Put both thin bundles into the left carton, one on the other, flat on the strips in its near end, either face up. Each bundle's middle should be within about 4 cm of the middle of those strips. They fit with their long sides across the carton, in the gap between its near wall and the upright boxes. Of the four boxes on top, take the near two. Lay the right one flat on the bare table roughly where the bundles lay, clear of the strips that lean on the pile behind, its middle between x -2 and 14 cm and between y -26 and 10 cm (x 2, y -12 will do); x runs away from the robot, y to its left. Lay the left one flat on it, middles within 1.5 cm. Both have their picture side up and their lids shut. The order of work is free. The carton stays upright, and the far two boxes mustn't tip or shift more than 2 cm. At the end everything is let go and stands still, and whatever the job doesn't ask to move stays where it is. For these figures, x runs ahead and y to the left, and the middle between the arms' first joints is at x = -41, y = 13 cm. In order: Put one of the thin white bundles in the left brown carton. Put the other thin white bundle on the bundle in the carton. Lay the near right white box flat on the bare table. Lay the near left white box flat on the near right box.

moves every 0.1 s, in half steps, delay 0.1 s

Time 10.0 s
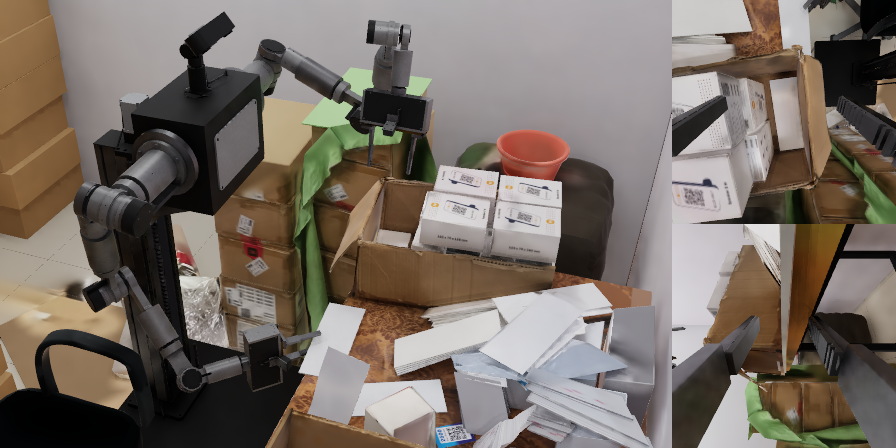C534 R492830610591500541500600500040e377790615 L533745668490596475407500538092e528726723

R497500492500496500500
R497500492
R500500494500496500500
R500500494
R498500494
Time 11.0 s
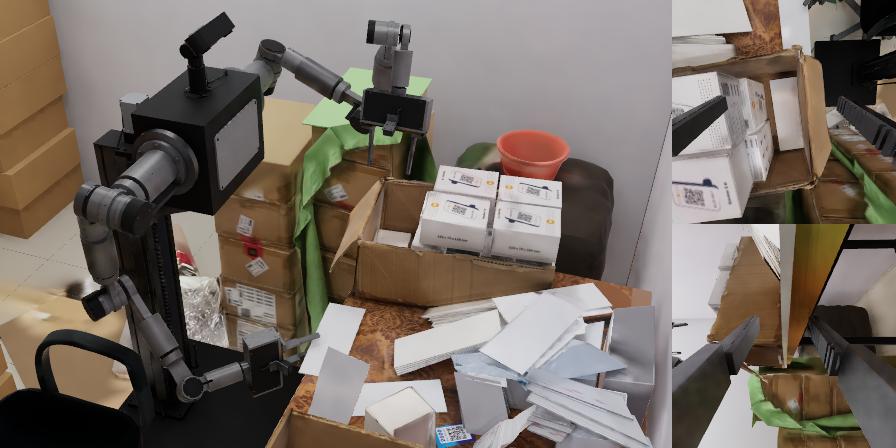C534 R491830608589500546500600501040e378792610 L533745668490596475407500538092e528726723

R500500494
R500500494500498500500
R501500496
R501500496500498500500
R499500496
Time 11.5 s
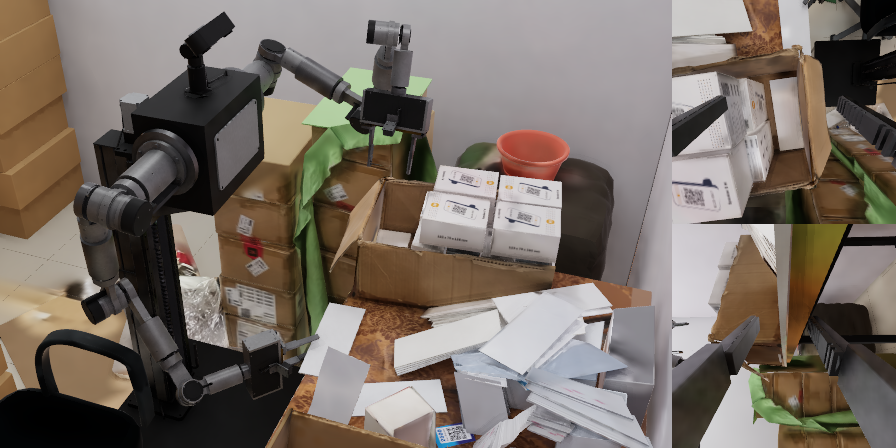C534 R491830608588500548499600502040e378793608 L533745668490596475407500538092e528726723

hold
hold
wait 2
R503500508
R505500515498498501500
R503502509498498501460
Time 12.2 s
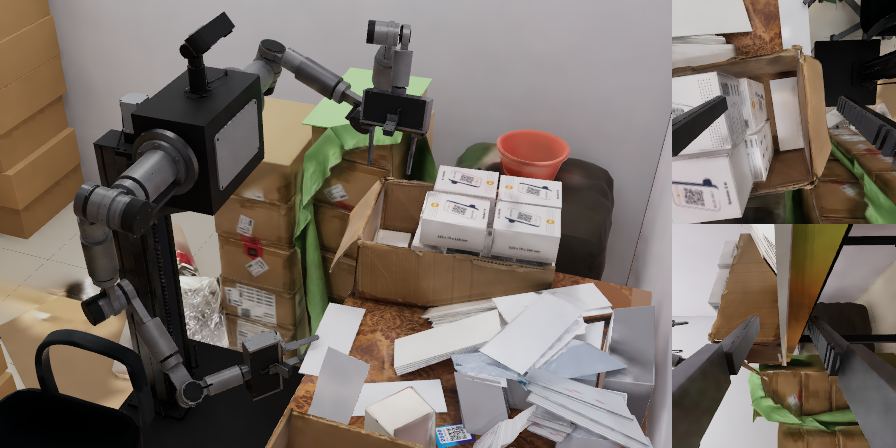C534 R491830607587500549499600501040e378793608 L533745668490596475407500538092e528726723

R503502501500500500460
R503498501502500499471
R501498502502500499484
hold
hold
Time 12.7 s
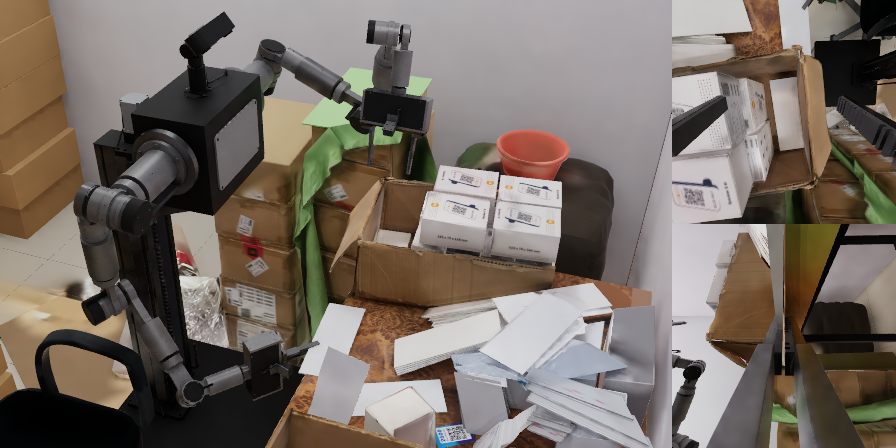C534 R491831608587500549499600501002e378793608 L533745668490596475407500538092e528726723

hold
hold
R494454483511500500500
R490408465522500503500
R500500500500500500500
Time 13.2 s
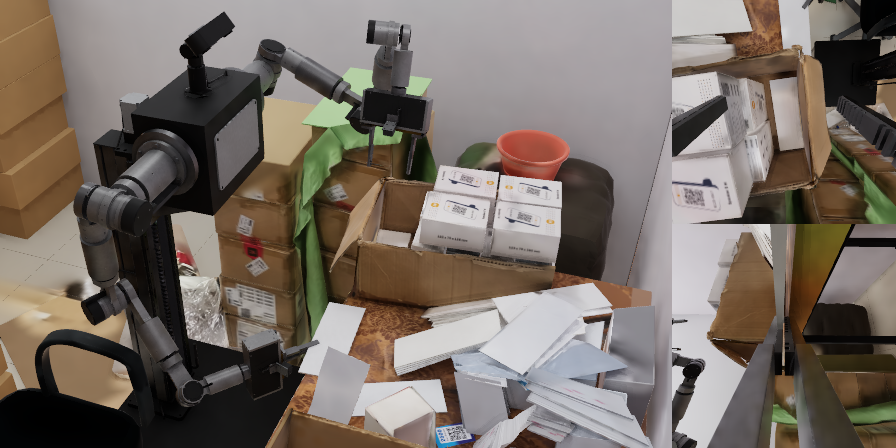C534 R491826607587499549499600505002e378793608 L533745668490596475407500538092e528726723

R500500500500500500500
R498458488517498506499
R499482496
hold
hold
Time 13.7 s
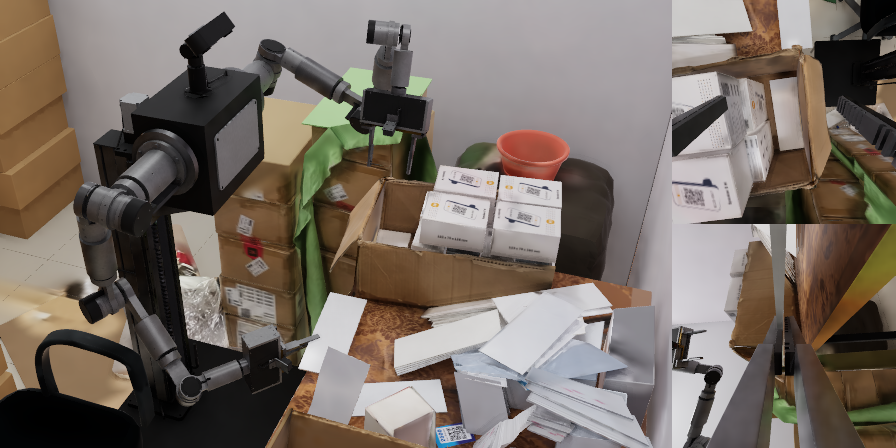C534 R491822604588498548498600509002e377792608 L533745668490596475407500538092e528726723

hold
R510458481506502504499
R519416459510502509499
R528404477519502512499
R533404498529502515499
R538408522532500518499
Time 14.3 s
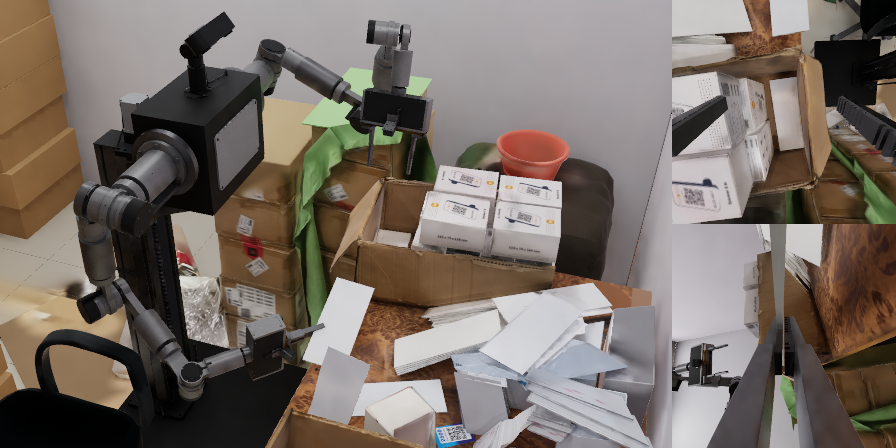C534 R495806599588499547489597522002e376792609 L533745668490596475407500538092e528726723

R543408537531500516499
R546414549526498520500
R546418556524496525500
R543430559517494530500
R542438563510490533500
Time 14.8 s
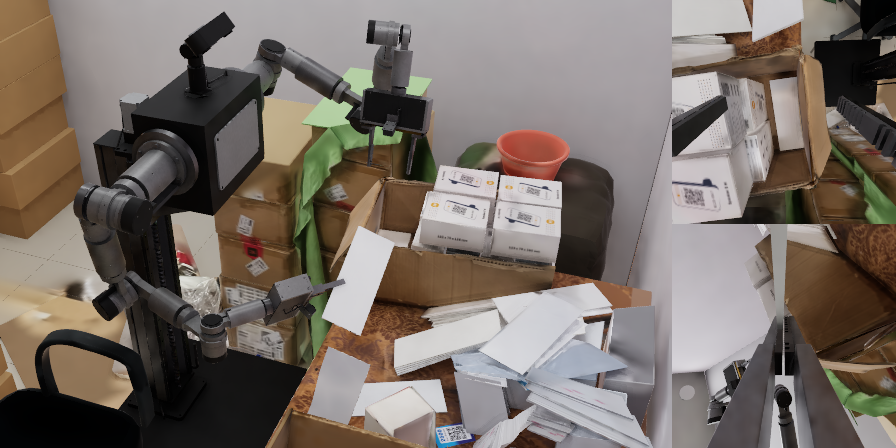C534 R507782611587505549469583546002e385791613 L533745668490596475407500538092e528726723

R540448562505488532500
R538452563505488532500
R538448563505488532500
R536450559504488535500
R534452558504488535500
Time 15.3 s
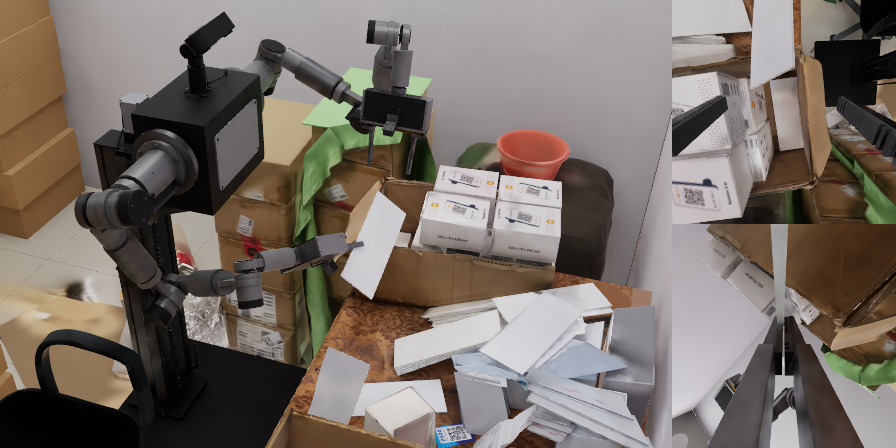C534 R517769629575528560439564547002e411790611 L533745668490596475407500538092e528726723

R529458556503490533500
R521470539503494525500
R514480527501496519500
R510486522501496519500
R508484523502496516500
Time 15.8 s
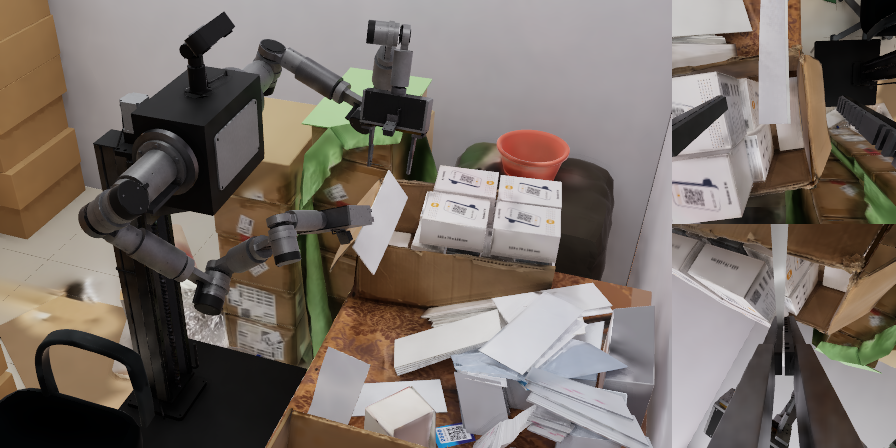C534 R523761640561545565421544543002e435780610 L533745668490596475407500538092e528726723

R505488515502498510500
R505490515500498513500
R507492519500498517499e536474487
R508488521500498517499e535474485
R507488519502498516499
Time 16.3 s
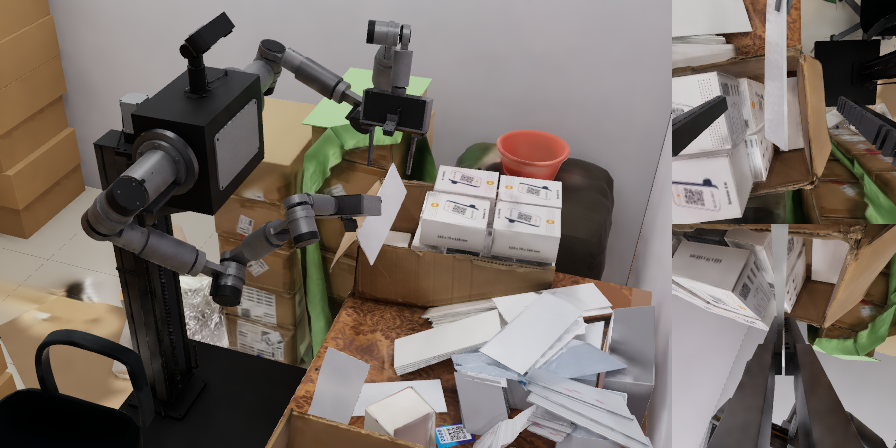C534 R524758646552552568415532541002e444773610 L533745668490596475407500538092e528726723

R503494509501498508499
R503496509499498509499
R505494513500498513499
R505492515500500513499
R505494513500500513499
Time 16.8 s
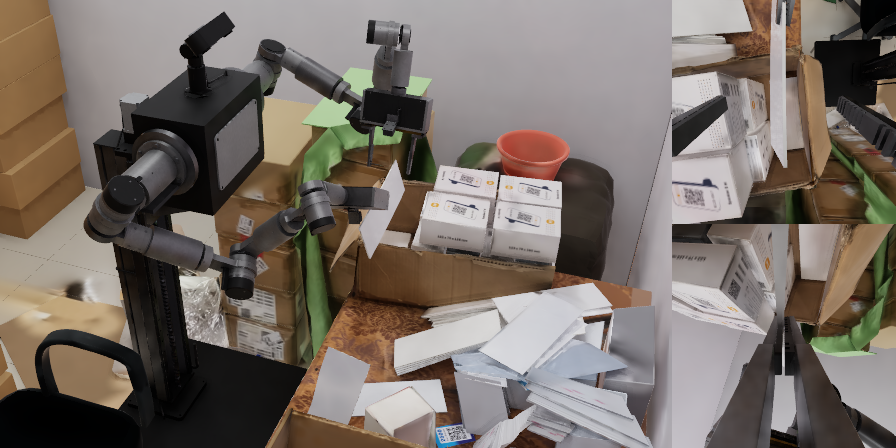C534 R526757649545558568411522540002e450767609 L533745668490596475407500538092e528726723

R504494511500498511499e518484485
R503494509501498508499e517488483
R502496506500500506499
R502496506500500506499
R503496508500498506499
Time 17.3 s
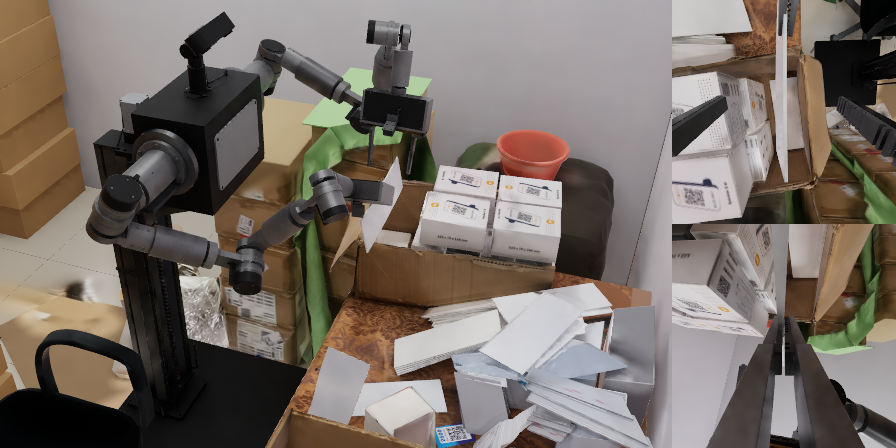C534 R526756652539561569409513539002e454763607 L533745668490596475407500538092e528726723

R503496508500498506499
R502496506500500506499
R502496506
R502496506499500504499
R501498504e510494486
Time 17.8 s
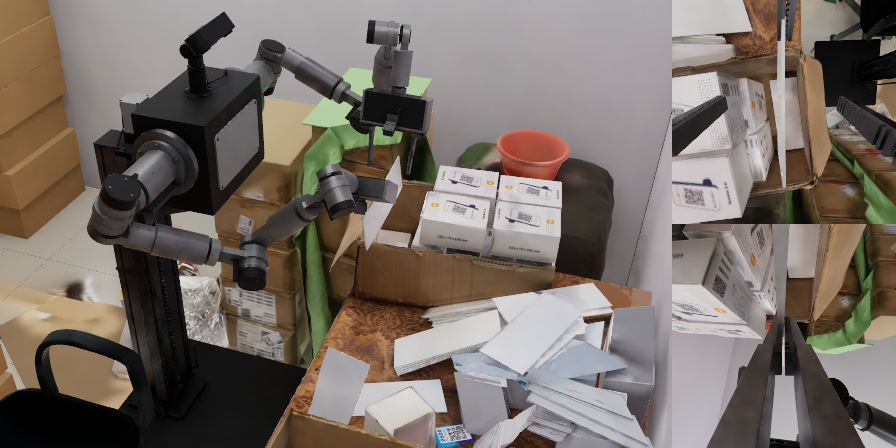C534 R527755653535563569408509539002e456760607 L533745668490596475407500538092e528726723

R501498504501500504499e507496485
R503498503
R501498504499500504499
R501498504
R501496504499500504499
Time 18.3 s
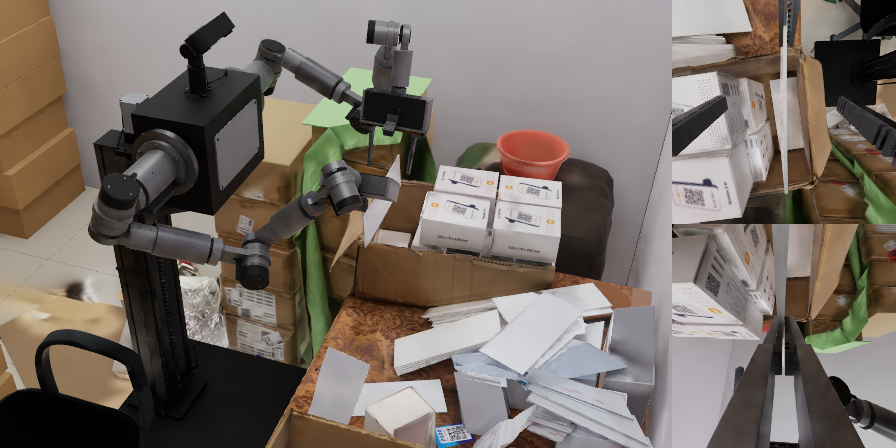C534 R527755655532564570408505538002e458758605 L533745668490596475407500538092e528726723

R501498504
R501498504501498504499
R501498504
R501498504499500504499
R501498504
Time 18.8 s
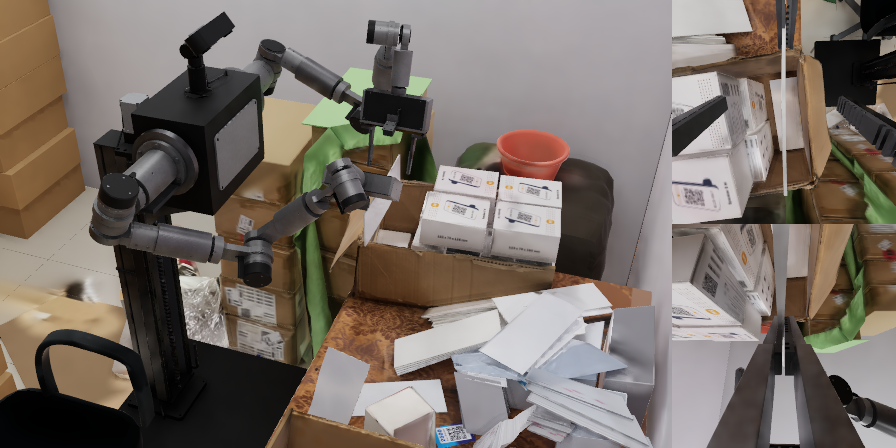C534 R527754656529565570407501537002e459756605 L533745668490596475407500538092e528726723

hold
hold
hold
hold
L497512497500500500460
L495522493500500500460
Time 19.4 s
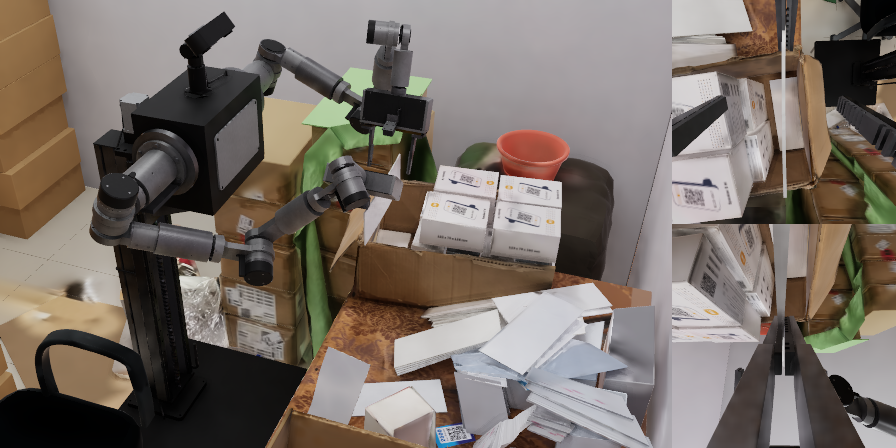C534 R527754656529566570407501537002e460755605 L533745668489596475407500538087e528727723

L495526493500500500460
L495528493500500500463
L495528493500500500476
L497524492500500500489
L499514496500500500464
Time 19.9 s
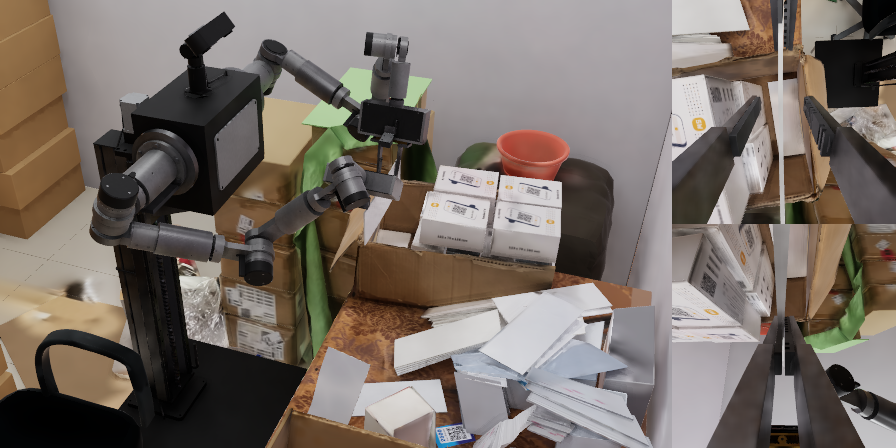C534 R527754656529566570407501538002e460755605 L532752666490596475407500538035e528732723

L499504498500500500465
L500502500500500500476
L500500500500500500489
hold
hold
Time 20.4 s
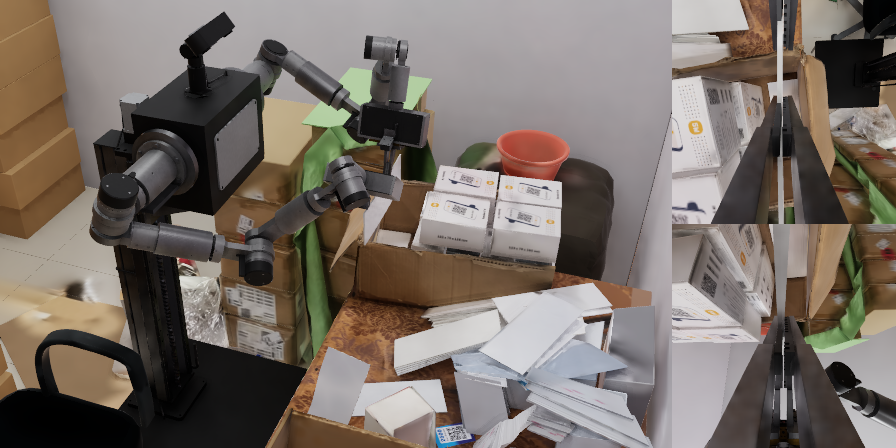C534 R528754656529566570407500538002e460755605 L532753666489596475408500538002e527733723

hold
R500500500500500500519
R500500500500500500519
R500500500500500500512
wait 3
R497494491500500500524 L502502512498498501499
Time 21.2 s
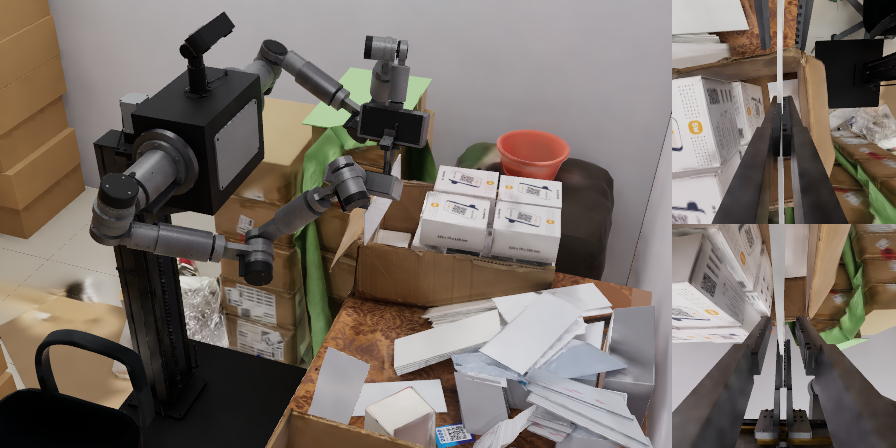C534 R527754656529566570407500538020e460755605 L532753666489596475407500538002e527734724

R493488481500500500524 L506502521
R492486477500500500514 L507504525498496501499
R492486477 L505504526498494501499
R492486477 L505504526498494501499
R490486478 L504502524498494501499
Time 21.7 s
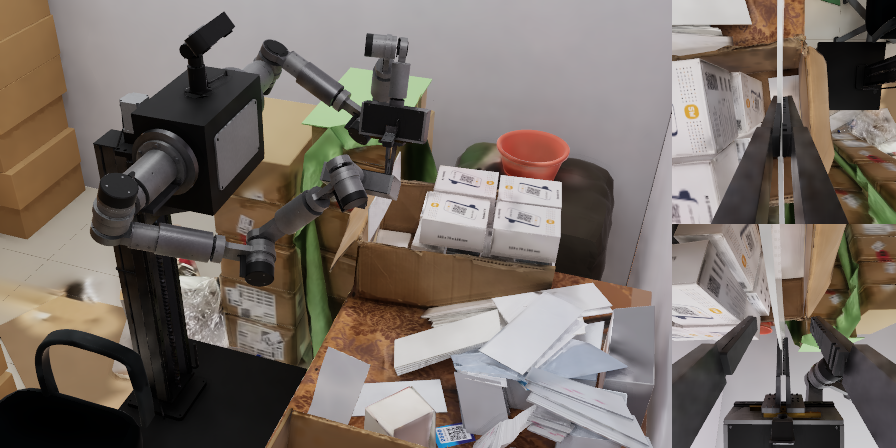C534 R525751652528566570407500537044e461754603 L533753671490596472406501534002e528737727

R490486478 L507502525498494501499
R492486477 L507504525498496501499
R500498477496498495460 L505506526496496501499
R507510478494498489460 L505508526496494501499
R507514478494498489467 L505508526498494501499e510508539
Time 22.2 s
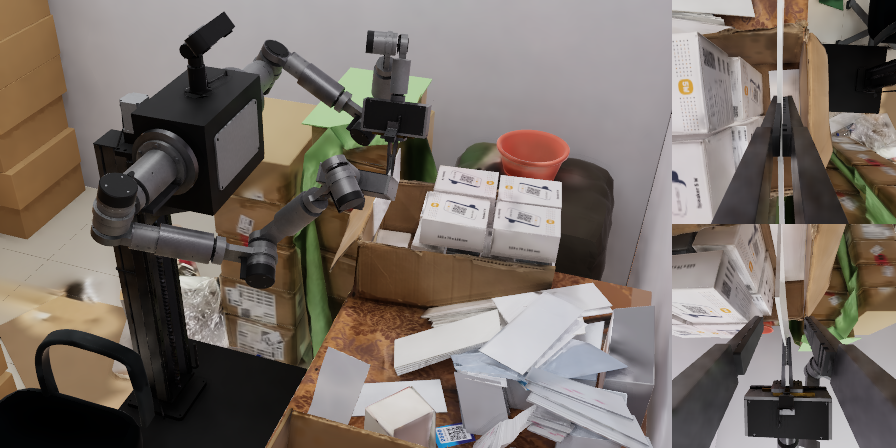C534 R524749646529566569407503536027e462753600 L535754678491595469404501530002e529740732

R506514476492496490480 L505508526498494501499e511506543
R506514476492496490493 L508508527
R507514478492496490500 L507510525499496503499
R504508488495498493500 L503506514
R503508486495498493500 L502512510498498501498
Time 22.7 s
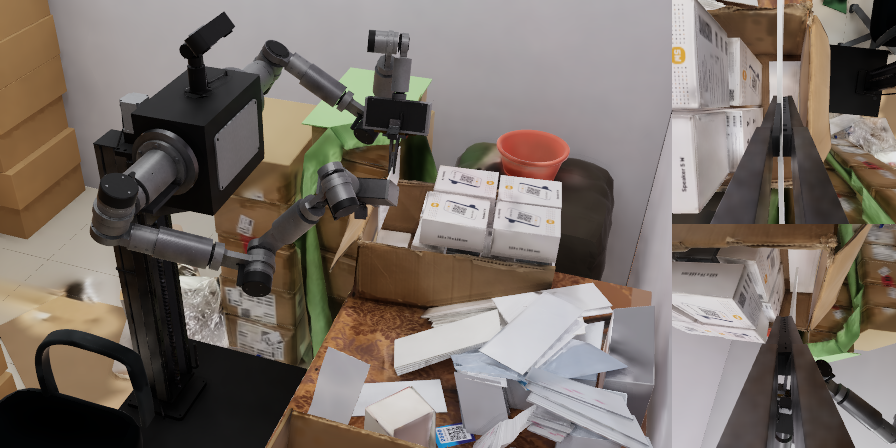C534 R526752640533568566407514533000e461756596 L536757685491594468403500525002e530743740

R506512481493496492500 L501520515498496501498e502514533
R504510482493496492500 L501520515e502510535
R504510482493496492500 L501520508
R505514479490496491500 L500526506
R504514477490496491500 L500528506
